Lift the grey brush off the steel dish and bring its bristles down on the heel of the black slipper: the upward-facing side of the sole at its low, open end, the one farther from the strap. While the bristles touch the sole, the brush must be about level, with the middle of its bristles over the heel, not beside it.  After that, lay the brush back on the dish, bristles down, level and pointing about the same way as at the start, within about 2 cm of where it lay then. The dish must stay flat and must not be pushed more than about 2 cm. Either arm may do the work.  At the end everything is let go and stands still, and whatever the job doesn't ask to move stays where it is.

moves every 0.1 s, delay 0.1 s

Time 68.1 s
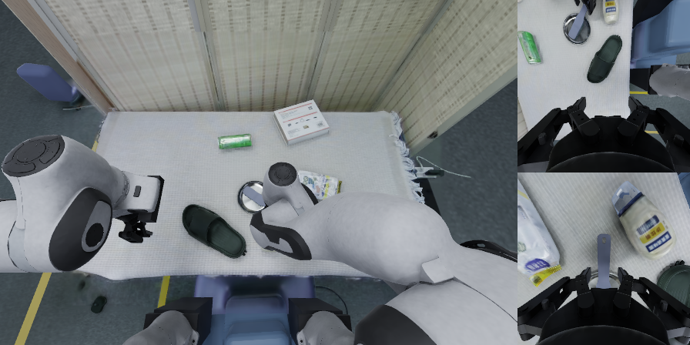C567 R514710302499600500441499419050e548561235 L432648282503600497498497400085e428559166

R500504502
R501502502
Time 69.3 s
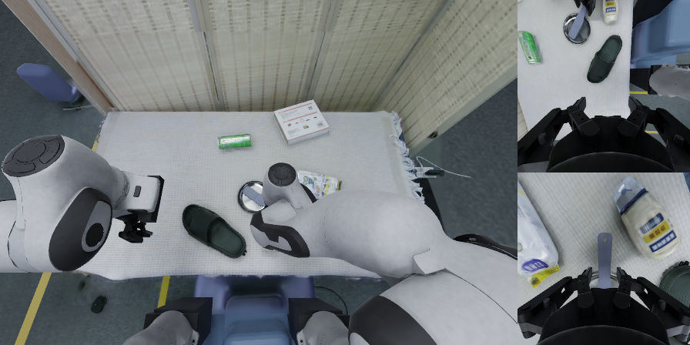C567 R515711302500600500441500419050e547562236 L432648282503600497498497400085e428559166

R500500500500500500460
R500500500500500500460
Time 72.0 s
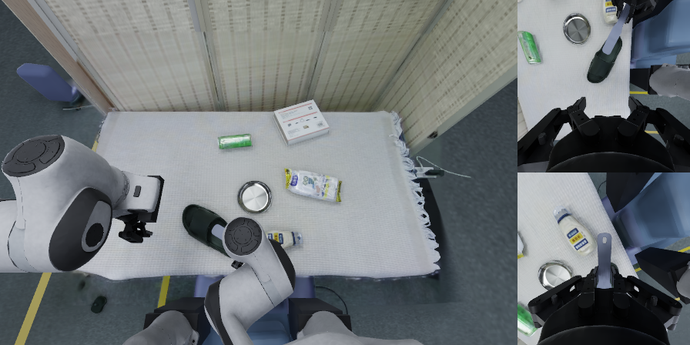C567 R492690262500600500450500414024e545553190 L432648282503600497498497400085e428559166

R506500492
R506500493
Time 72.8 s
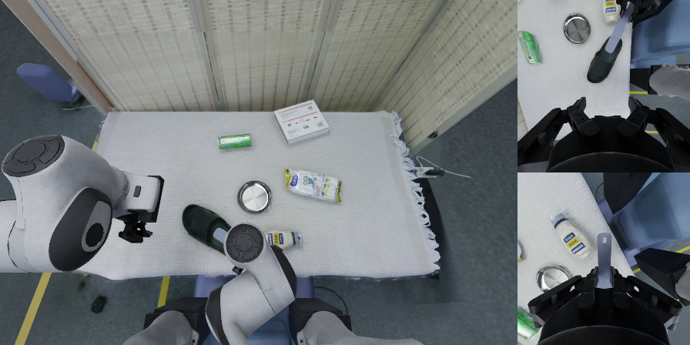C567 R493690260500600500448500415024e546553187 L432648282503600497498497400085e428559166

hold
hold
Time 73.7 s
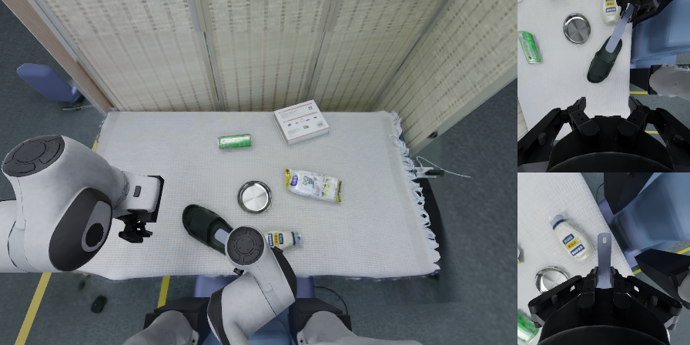C567 R494694260500600500448501415024e544553190 L432648282503600497498497400085e428559166

R497540500
R496534500
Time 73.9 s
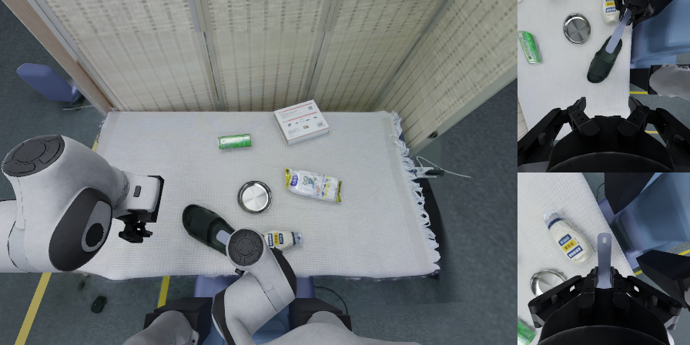C567 R495700259501600500448501414024e542553198 L432648282503600497498497400085e428559166

R496529500
R495523499
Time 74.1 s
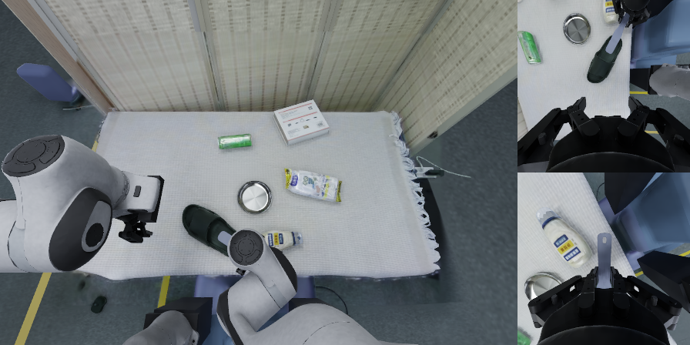C567 R495704259502600500448501414024e541553204 L432648282503600497498497400085e428559166

R495519499
R494514499
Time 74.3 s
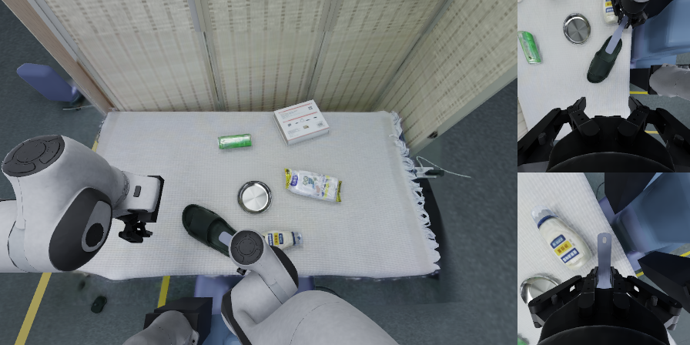C567 R495706259502600500448501414024e540553207 L432648282503600497498497400085e428559166

R494510499
R494508499
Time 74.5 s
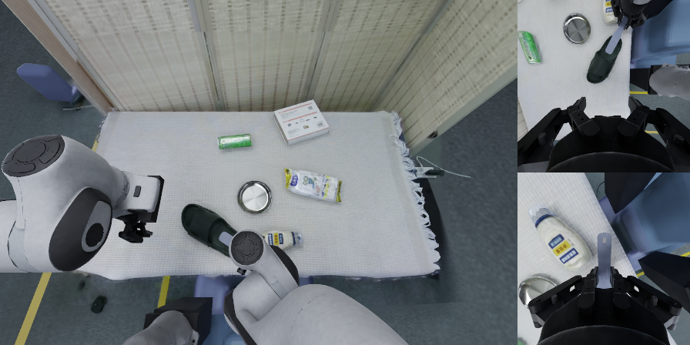C567 R495707259502600500448501415024e540554209 L432648282503600497498497400085e428559166

R495507499
R495507498
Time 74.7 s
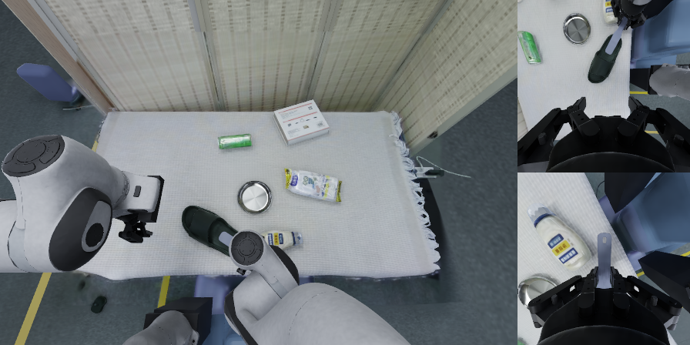C567 R495707259501600500448501415024e540554210 L432648282503600497498497400085e428559166

R495506499
R496505499
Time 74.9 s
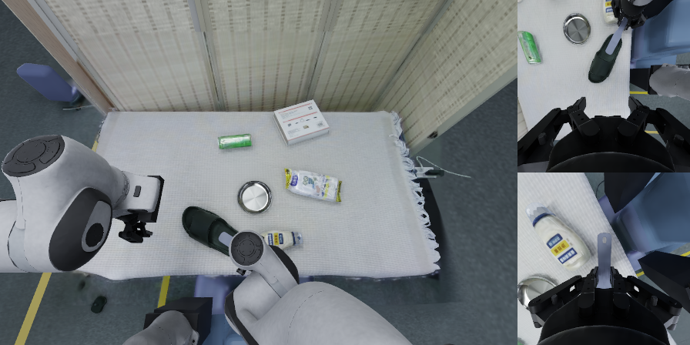C567 R494708259501600500448501415024e540554211 L432648282503600497498497400085e428559166

R497504500
R499502500
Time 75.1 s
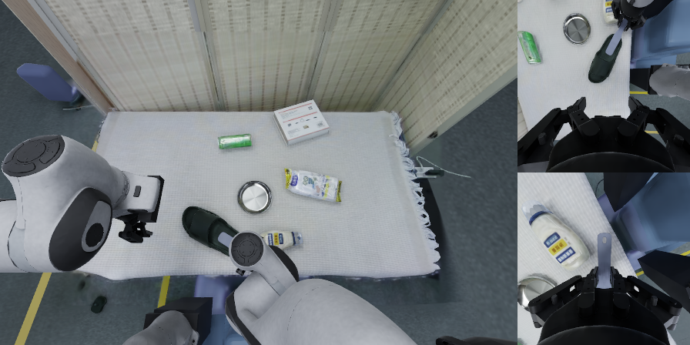C567 R494709259500600500448500415024e540554212 L432648282503600497498497400085e428559166

hold
hold
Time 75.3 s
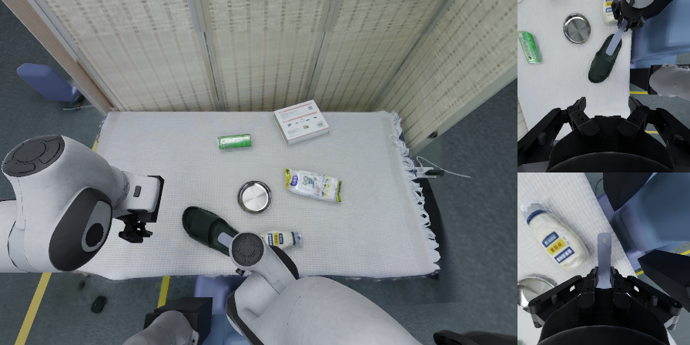C567 R494709259500600500448500415024e540554212 L432648282503600497498497400085e428559166

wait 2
R500497500
R501494499
R501484499
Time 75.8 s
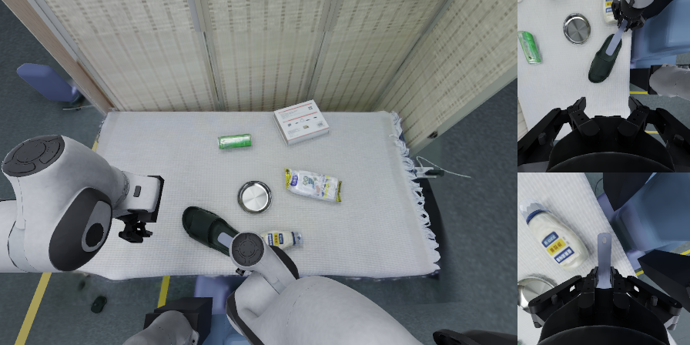C567 R494709259500600500448500415024e540554212 L432648282503600497498497400085e428559166

R501474498
R501457499
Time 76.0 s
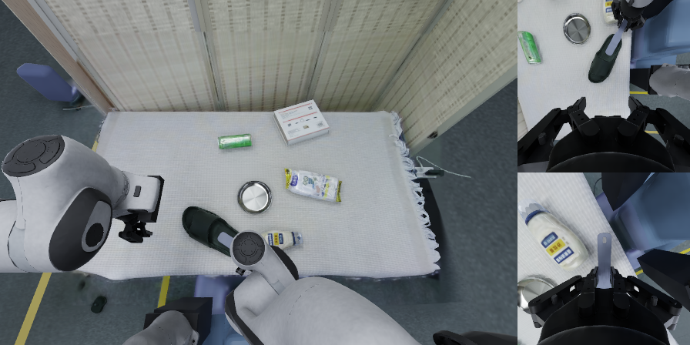C567 R494708259499600499447499415024e540554211 L432648282503600497498497400085e428559166

R501442501
R507439517502499499490
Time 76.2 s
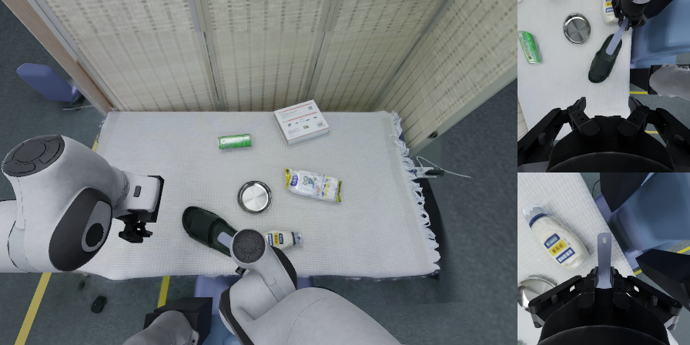C567 R494705259499600498446498416024e540553205 L432648282503600497498497400085e428559166

R515442531
R526456551502501500490
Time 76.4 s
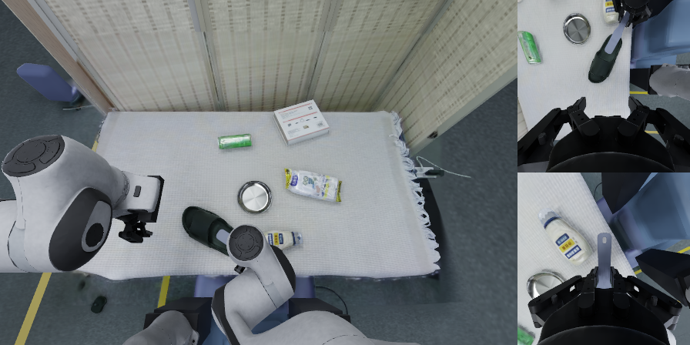C567 R494697261500600499446499416024e542553197 L432648282503600497498497400085e428559166

R534470565500502501490
R540485575499503500490
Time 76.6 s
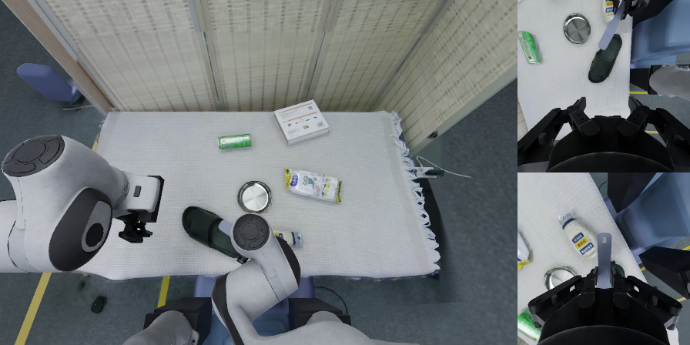C567 R498691269500600502445501416024e544552193 L432648282503600497498497400085e428559166

R541495580497502500490
R535510575496502500490
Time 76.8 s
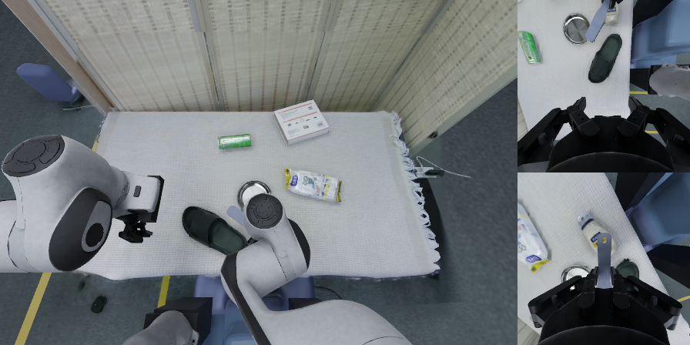C567 R507687283501600504442504418024e544552198 L432648282503600497498497400085e428559166

R528521569496501501490
R516536549496500501490
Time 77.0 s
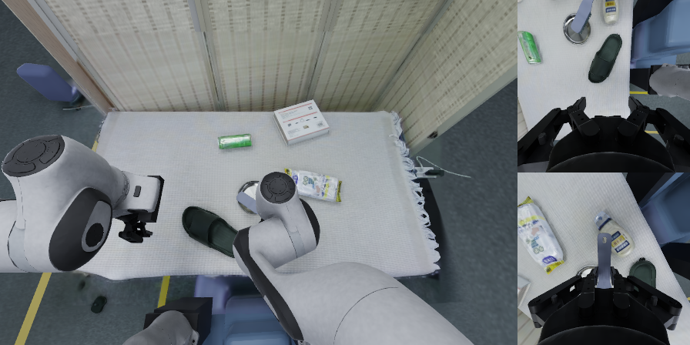C567 R512689291501600503441503419024e545553205 L432648282503600497498497400085e428559166

R505546534497499502490
R497548518
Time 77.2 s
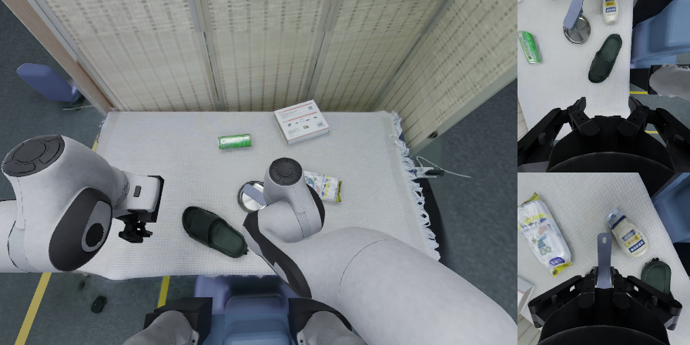C567 R517695300501600501441502419024e547555218 L432648282503600497498497400085e428559166

R492544510
R492534507
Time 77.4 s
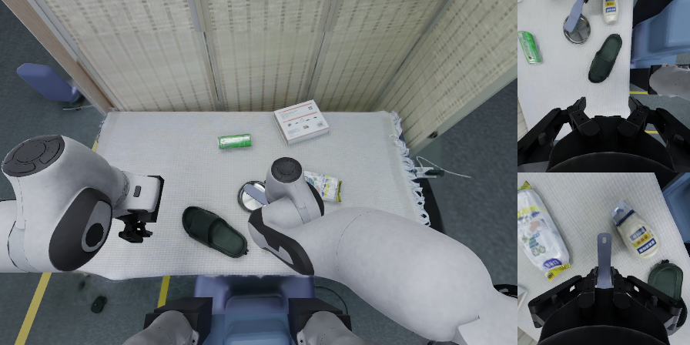C567 R516703300501600499442500419024e548558227 L432648282503600497498497400085e428559166

R493525507
R494516507
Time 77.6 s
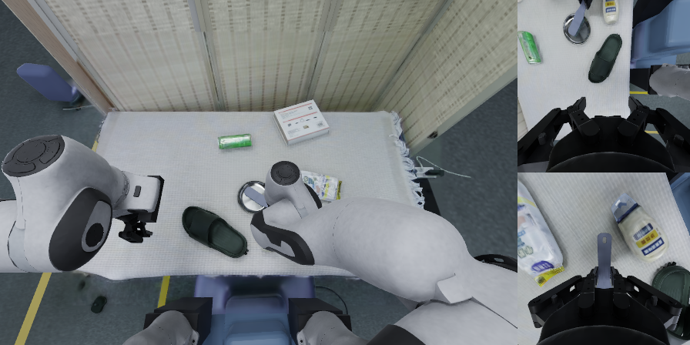C567 R516708300500600499442499419024e549559232 L432648282503600497498497400085e428559166

R494510507
R495503507
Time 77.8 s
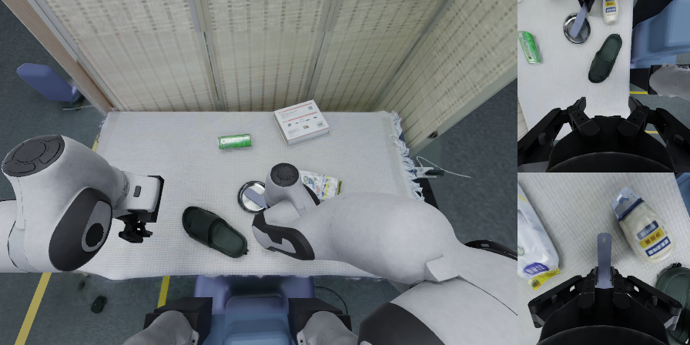C567 R516711300500600499442499419024e549561235 L432648282503600497498497400085e428559166

R496499506
R497498504
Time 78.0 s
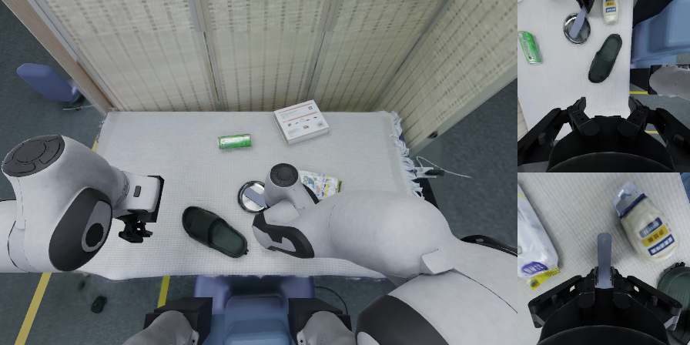C567 R516712301500600499442499419024e549562236 L432648282503600497498497400085e428559166

R497498503
R497498503
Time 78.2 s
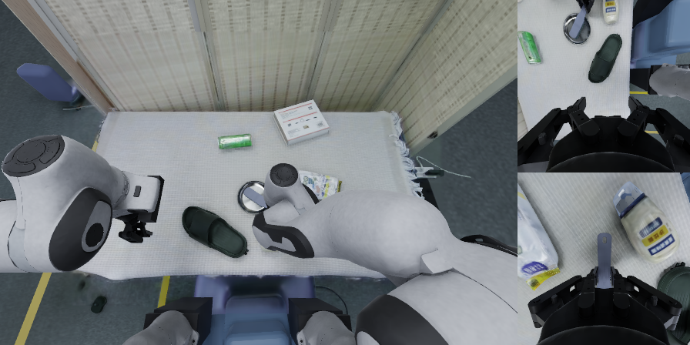C567 R516712301500600499442499419024e549562236 L432648282503600497498497400085e428559166

R497498503
R497499503
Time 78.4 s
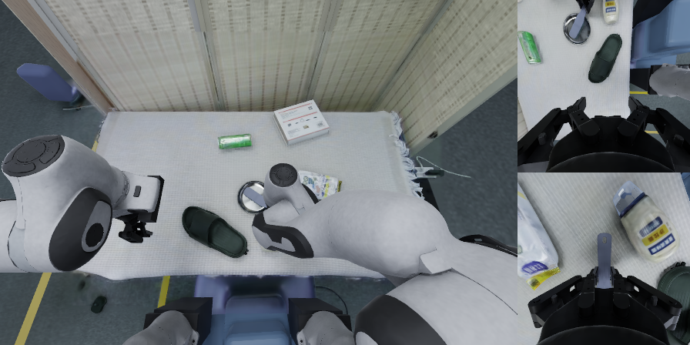C567 R515712301500600499442499419024e549562236 L432648282503600497498497400085e428559166

R498499502
R500499502
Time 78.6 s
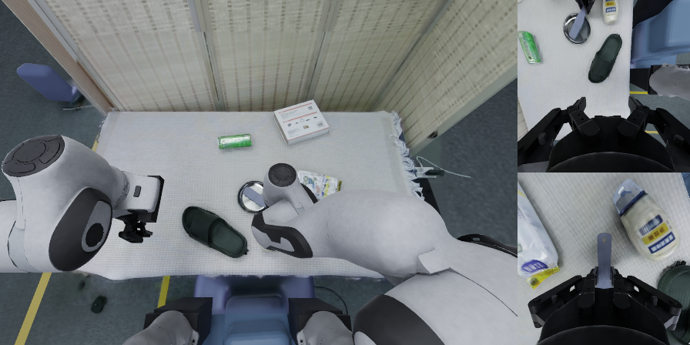C567 R515711302500600500442500419024e548562236 L432648282503600497498497400085e428559166

hold
hold
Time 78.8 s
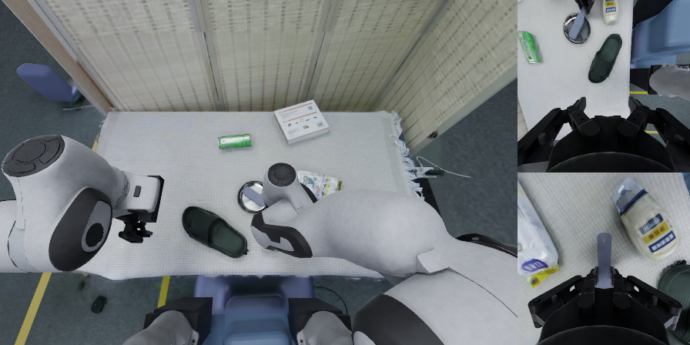C567 R515711302500600500442500419024e548562236 L432648282503600497498497400085e428559166

hold
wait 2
R500499499500500500536
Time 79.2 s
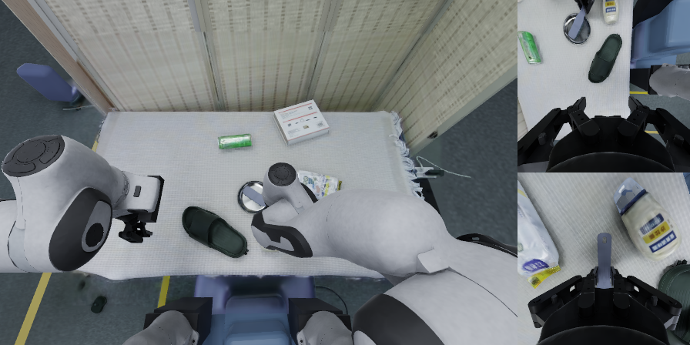C567 R515711302500600500441500419024e548562236 L432648282503600497498497400085e428559166

R500499499500500500536
R500499499500500500536
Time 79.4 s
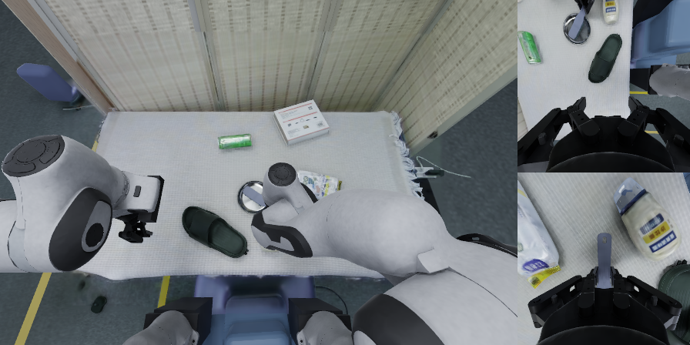C567 R515711302500600500441500419029e548562236 L432648282503600497498497400085e428559166

R500499499500500500527
R500489499500500500524
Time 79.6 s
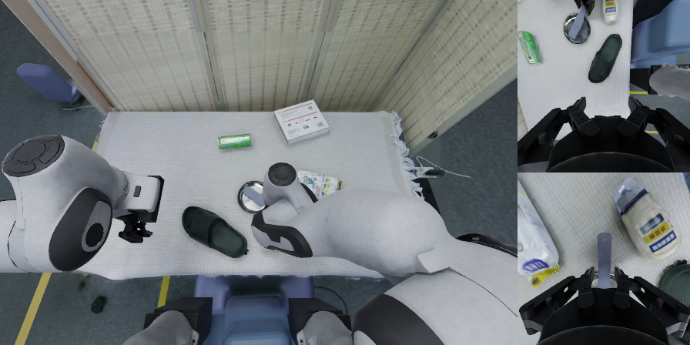C567 R515711302500600500441500419051e548562236 L432648282503600497498497400085e428559166

R500480499500500500515
R500460499500500500513
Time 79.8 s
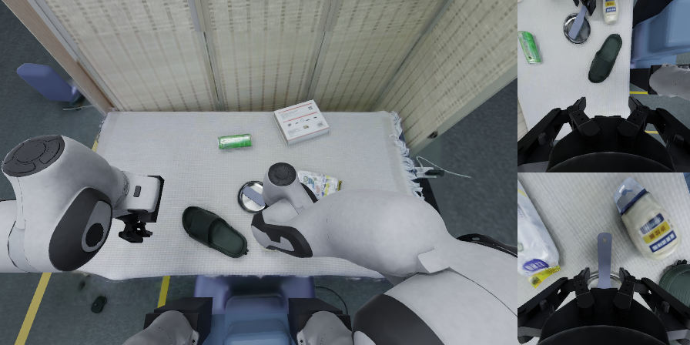C567 R515711303500600501441500419066e548561235 L432648282503600497498497400085e428559166

R501443497499500500507
R503436495499499499511
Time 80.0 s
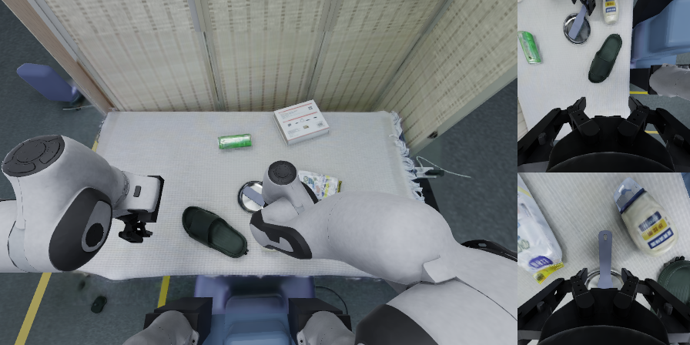C567 R514707303499600501441500420070e548560233 L432648282503600497498497400085e428559166

R504435493499499499506
R505448491498498499510
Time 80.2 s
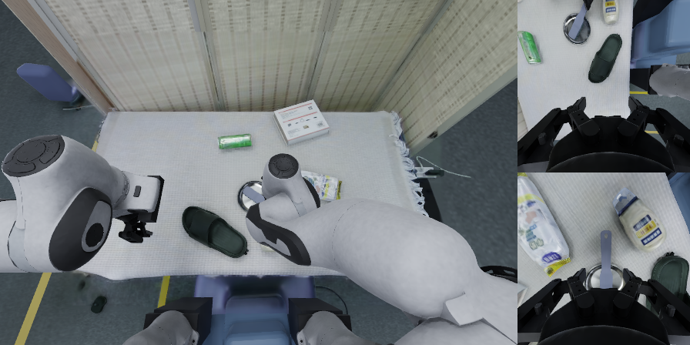C567 R514696305499600502440501420079e547556224 L432648282503600497498497400085e428559166

R504461490498498499506
R504477489497498500506
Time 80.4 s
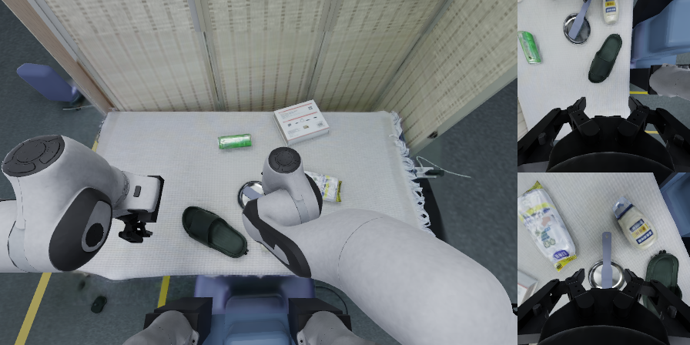C567 R514689305500600503440503420084e547554217 L432648282503600497498497400085e428559166

R502489490497499500500
R502496490496499501500
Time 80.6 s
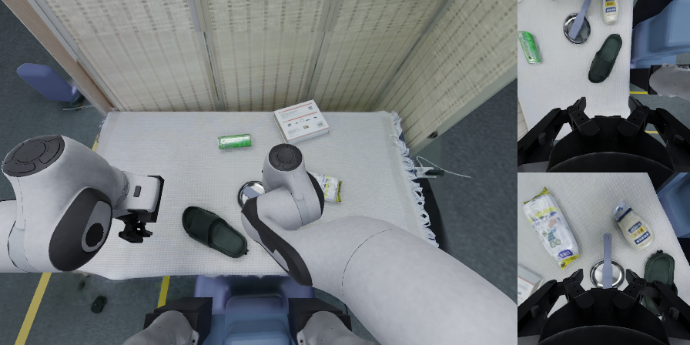C567 R514686304501600503440503420085e547554215 L432648282503600497498497400085e428559166

R501499490496499501500
R501499490496499501500
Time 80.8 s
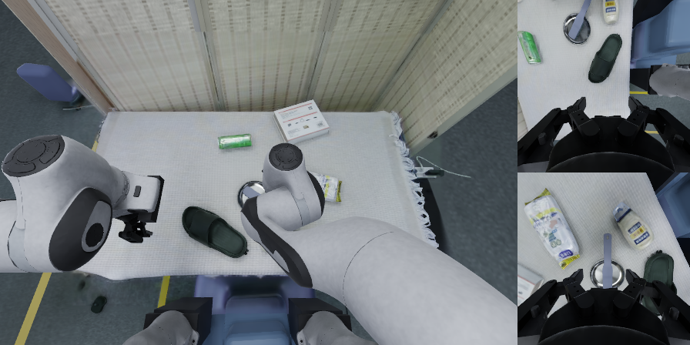C567 R515686304501600503440503420085e547554214 L432648282503600497498497400085e428559166

R501499490497498501500
R501498492
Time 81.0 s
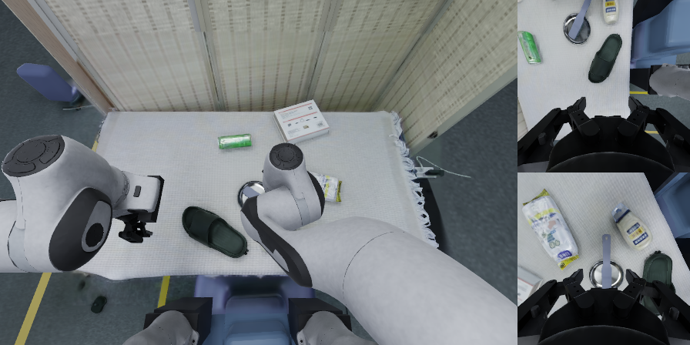C567 R514687304500600502440501420085e547554214 L432648282503600497498497400085e428559166

R501498495
R501498496
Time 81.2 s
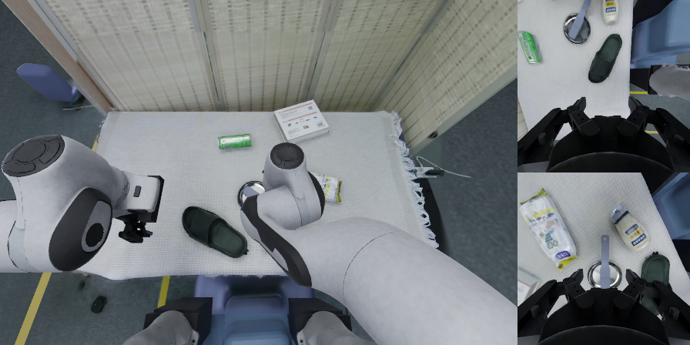C567 R514686303499600500441500419085e547554214 L432648282503600497498497400085e428559166

R501499497
R501499498
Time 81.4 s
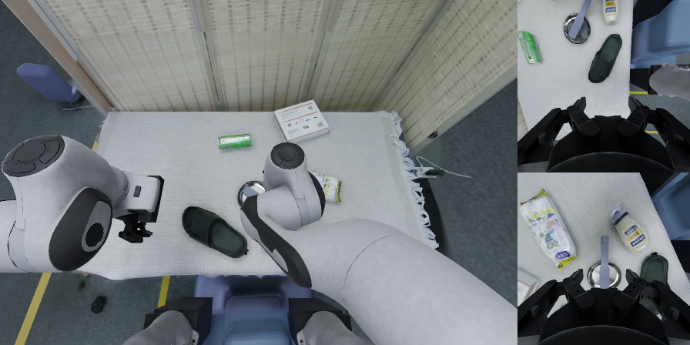C567 R515686302500600500441500419085e547554213 L432648282503600497498497400085e428559166

hold
hold
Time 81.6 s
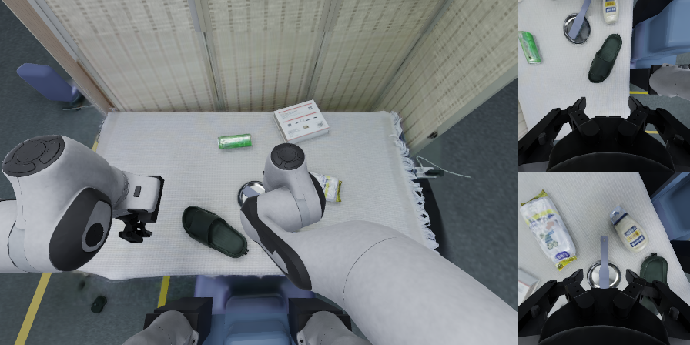C567 R515686302500600500442500419085e547553213 L432648282503600497498497400085e428559166

hold
hold
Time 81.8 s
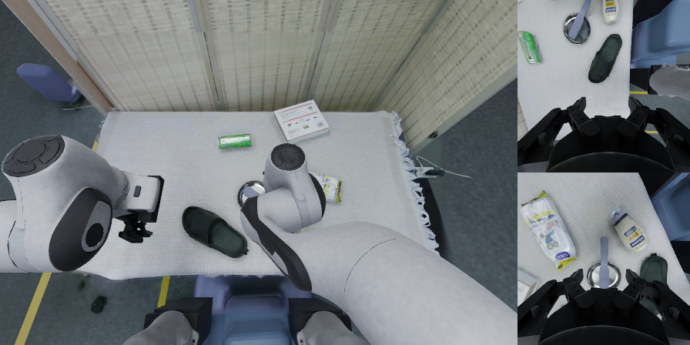C567 R515686302500600500442500419085e547553212 L432648282503600497498497400085e428559166

hold
hold
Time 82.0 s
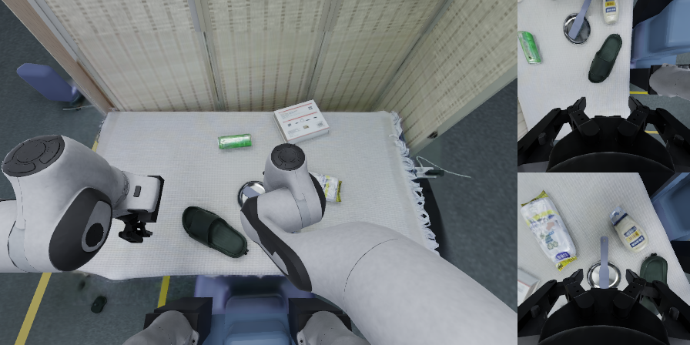C567 R515686302500600500442500419085e547553212 L432648282503600497498497400085e428559166

hold
hold
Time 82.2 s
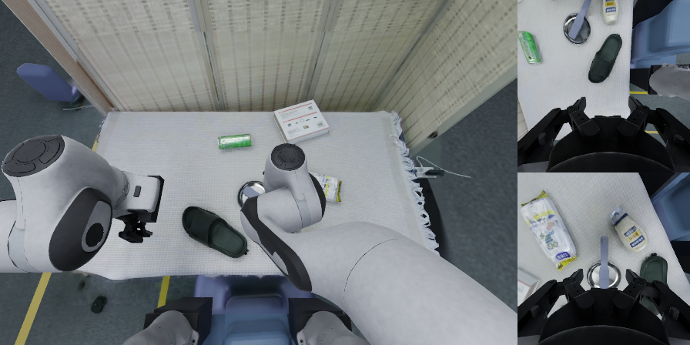C567 R515686302500600500442500419085e547553212 L432648282503600497498497400085e428559166

hold
hold
